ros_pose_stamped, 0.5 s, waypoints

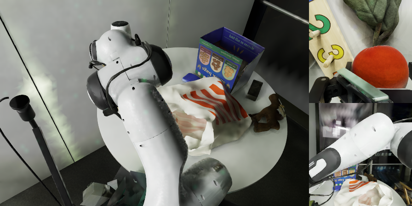R 502 489 21, 0 0 -100, 45 89 0, 87. Camera -213 -4 868, 60 28 -75, 44 -90 2
pose: {position: {x: 0.5021, y: 0.4888, z: 0.0213}, orientation: {x: 0.230, y: 0.973, z: 0.000, w: 0.002}}
gripper: {position: 0.0870}

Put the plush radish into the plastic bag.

pose: {position: {x: 0.5017, y: 0.4875, z: 0.0220}, orientation: {x: 0.234, y: 0.972, z: -0.001, w: 0.001}}
gripper: {position: 0.0476}
